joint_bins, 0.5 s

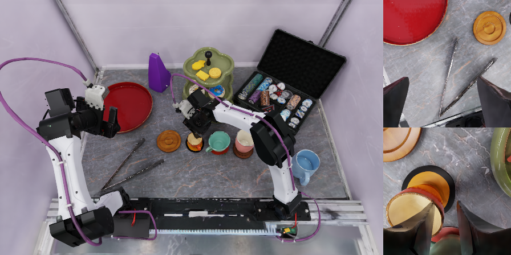R joints 42 119 89 -37 -11 -14, 321 20 47, 15 40 -90, 86 -51 -9, 30. L joints 20 61 75 -67 26 30, 241 329 271, 66 -24 -71, -34 -94 0, 87. Camera -163 5 954, 49 4 -87, 2 -100 -3

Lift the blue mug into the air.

116 89 121 94 126 113 87 128 128 128 128 128 128 255
